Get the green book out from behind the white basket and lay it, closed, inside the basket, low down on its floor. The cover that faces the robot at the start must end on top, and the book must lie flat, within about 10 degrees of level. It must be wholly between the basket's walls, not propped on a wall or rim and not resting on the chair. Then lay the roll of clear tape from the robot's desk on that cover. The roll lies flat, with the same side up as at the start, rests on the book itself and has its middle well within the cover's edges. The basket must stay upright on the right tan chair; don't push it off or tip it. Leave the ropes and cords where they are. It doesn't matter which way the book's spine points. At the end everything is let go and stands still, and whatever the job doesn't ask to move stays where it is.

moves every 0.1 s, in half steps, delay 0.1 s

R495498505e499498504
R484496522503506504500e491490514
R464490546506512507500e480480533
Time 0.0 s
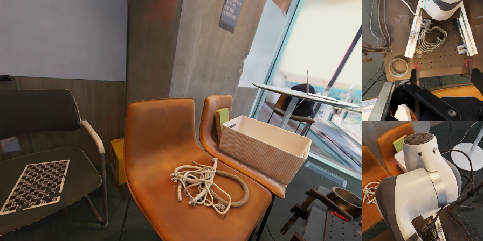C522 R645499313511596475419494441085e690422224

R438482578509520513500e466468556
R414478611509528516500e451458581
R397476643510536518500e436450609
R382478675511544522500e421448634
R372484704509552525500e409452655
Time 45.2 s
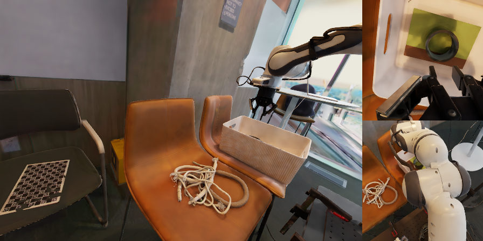C522 R614552433502600498587497450032e650453325

R500506510
R500504510
R500504508
R499504506
R499504506
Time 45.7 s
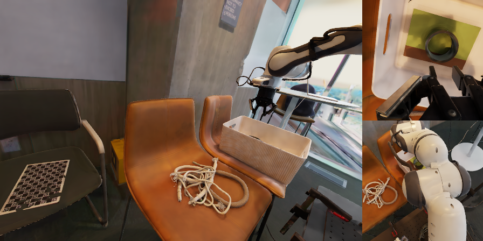C522 R614552433503600498587497451032e650453325

R499504504
R499504504
R499504504
R499504504
R499502504
R499500504
R499498504
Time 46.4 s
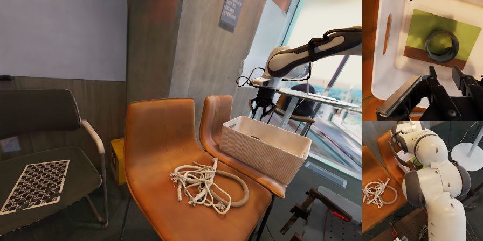C522 R614553433503600498587497451032e650453325

R499498504
hold
hold
hold
hold
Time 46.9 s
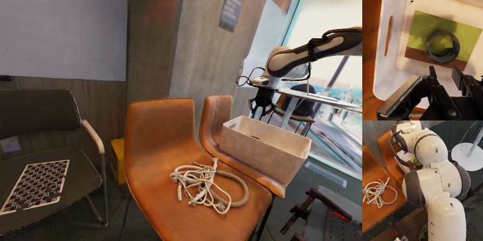C522 R614553434503600499587497451032e650453325

done
